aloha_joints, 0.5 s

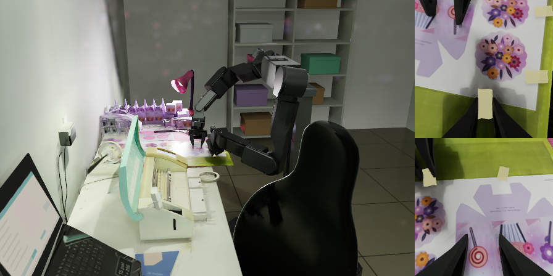R joints -55 55 95 -82 -33 36 -8, 368 -218 20, 10 72 -68, 100 -8 6, 38. L joints 9 0 -39 95 14 -38 -70, 288 -107 21, 13 -54 -83, -98 -21 -1, 17. Camera 502 1789 805, -9 -94 -34, -100 9 0
[0.163, -0.002, -0.677, 1.650, 0.246, -0.663, -1.228, 0.17, -0.953, 0.960, 1.667, -1.429, -0.569, 0.634, -0.145, 0.38]

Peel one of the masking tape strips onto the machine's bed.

[0.173, -0.005, -0.688, 1.690, 0.261, -0.642, -1.244, 0.12, -0.938, 0.960, 1.675, -1.417, -0.566, 0.629, -0.136, 0.38]
